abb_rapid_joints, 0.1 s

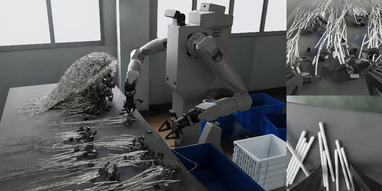R joints -46 -55 86 112 50 32 66, 391 -174 14, 0 1 -100, -12 99 1, 41. L joints -38 12 28 -123 19 23 16, 392 450 146, 93 2 -38, 1 -100 -2, 89. Camera 968 1699 872, -32 -88 -34, -94 34 0
T_ROB_R: MoveAbsJ [-46.4,-55.3,86.0,112.4,50.0,32.2,66.3], vmax, fine, tool0;
T_ROB_R: g_MoveTo 40.7;
T_ROB_L: MoveAbsJ [-37.7,12.5,28.3,-123.3,18.9,23.4,16.4], vmax, fine, tool0;
T_ROB_L: g_MoveTo 88.9;

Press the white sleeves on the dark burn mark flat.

T_ROB_R: MoveAbsJ [-46.5,-55.8,86.0,112.4,50.1,32.6,65.8], vmax, fine, tool0;
T_ROB_R: g_MoveTo 31.3;
